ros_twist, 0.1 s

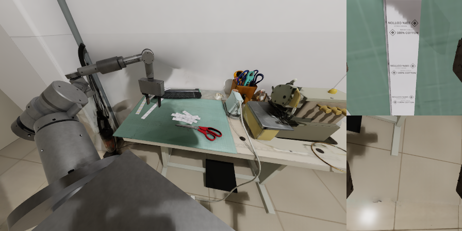R 446 -447 -87, 57 0 -82, 47 -82 32, 78. L 519 512 30, -1 0 -100, 21 -98 -1, 78. Base. Head 35 39. Camera 70 33 436, 64 46 -62, 57 -82 -1

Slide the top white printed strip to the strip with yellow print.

right_twist: {linear: {x: 0.000, y: 0.000, z: 0.000}, angular: {x: 0.00, y: 0.00, z: 0.00}}
right_gripper: {position: 0.078}
left_twist: {linear: {x: 0.000, y: 0.000, z: 0.000}, angular: {x: -0.01, y: 0.00, z: -0.07}}
left_gripper: {position: 0.046}
cmd_vel: {linear: {x: 0.000, y: 0.000}, angular: {z: 0.00}}
head: {pan: 0.00, tilt: 0.00}
